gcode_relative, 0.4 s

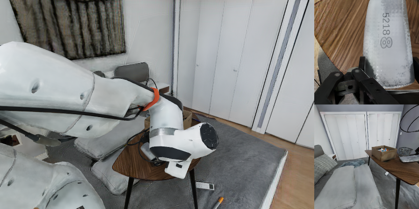R 339 -40 76, 21 62 -75, 95 -32 0, 65. Camera -73 -339 590, 72 53 -44, 58 -81 -3

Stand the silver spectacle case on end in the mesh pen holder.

G91 G1 X28.0 Y-10.9 Z47.3 A-11.5 B4.0 C-0.7 S25.4
